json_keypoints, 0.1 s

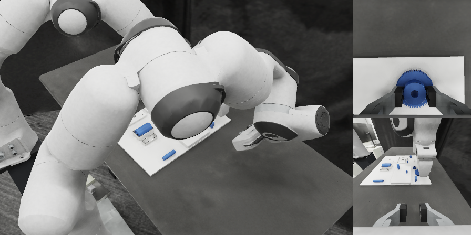R 559 -299 133, -1 71 -70, 100 2 0, 20. L 604 -66 30, 0 0 -100, 2 -100 0, 33. Camera -78 -716 922, 45 54 -71, 76 -64 0
{"right": {"points": [560.7, -384.7, 217.7, 538.9, -299.9, 133.2, 579.1, -299.1, 133.2]}, "left": {"points": [604.9, -66.5, 150.4, 605.0, -92.4, 30.2, 604.0, -39.4, 30.5]}}

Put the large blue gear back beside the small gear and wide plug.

{"right": {"points": [560.7, -384.6, 217.7, 539.1, -299.9, 133.2, 579.0, -299.2, 133.1]}, "left": {"points": [605.3, -65.7, 151.9, 605.8, -111.4, 31.7, 603.9, -18.8, 32.2]}}
